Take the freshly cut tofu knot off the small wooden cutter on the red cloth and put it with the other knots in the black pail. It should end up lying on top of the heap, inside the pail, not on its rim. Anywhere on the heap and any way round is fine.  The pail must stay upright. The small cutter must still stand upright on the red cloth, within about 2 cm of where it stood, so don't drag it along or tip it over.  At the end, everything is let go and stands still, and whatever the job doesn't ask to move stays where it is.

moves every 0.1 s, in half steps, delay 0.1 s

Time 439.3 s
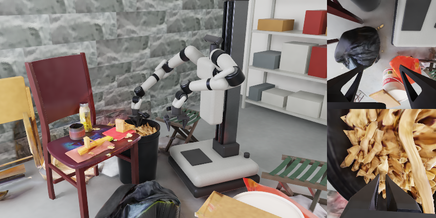C519 R455709747509599494442500419017e511608790 L517669646500600500594500533090e585582611

R500500500500500500513
hold
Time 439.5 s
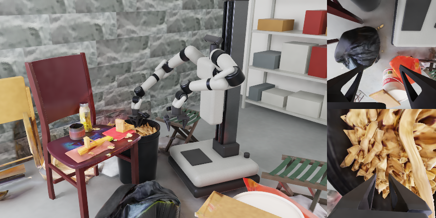C519 R455709747508599495442501419031e511608790 L517669646500600500594500533090e585582611

hold
hold
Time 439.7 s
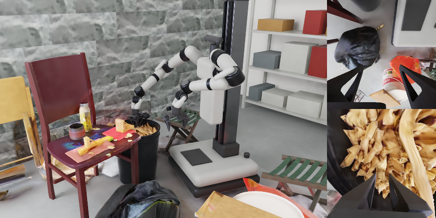C519 R455709747508599495442501419032e511608790 L517669646500600500594500533090e585582611

hold
R502484501
R502470501
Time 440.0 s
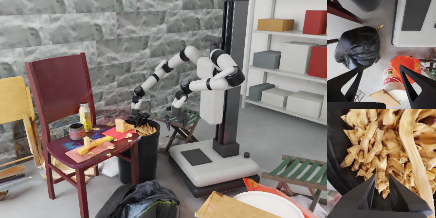C519 R455709747508599494442500418032e511607791 L517669646500600500594500533090e585582611

R500436500500500500506
R497408508504500499506
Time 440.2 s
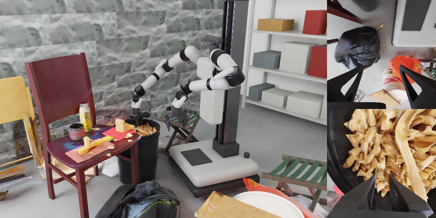C519 R456706746509599493442499418033e511605792 L517669646500600500594500533090e585582611

R493392508504500501507
R491392508
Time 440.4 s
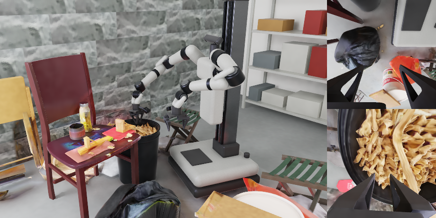C519 R455697745509599494443500418037e512600794 L517669646500600500594500533090e585582611

R499422510
R499448508
